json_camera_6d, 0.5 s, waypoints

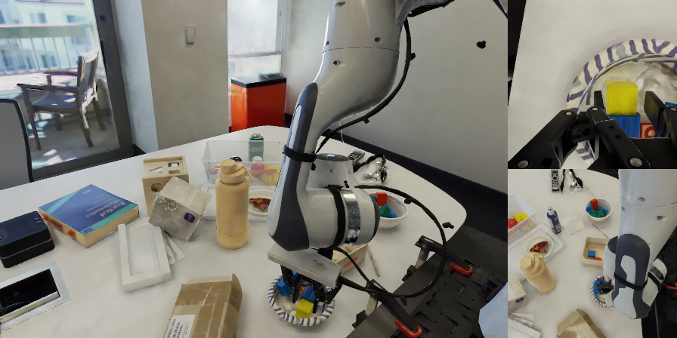R 115 296 723, -7 93 36, -84 -25 48, 44. Camera 639, 2 -88 -47
{"arm": {"position": [0.115, 0.296, 0.723], "rotation": [-0.538, 0.270, -0.798, -0.840, -0.253, 0.481], "gripper": 0.044}}

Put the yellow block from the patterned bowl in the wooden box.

{"arm": {"position": [0.113, 0.301, 0.724], "rotation": [-0.536, 0.267, -0.801, -0.840, -0.258, 0.476], "gripper": 0.003}}
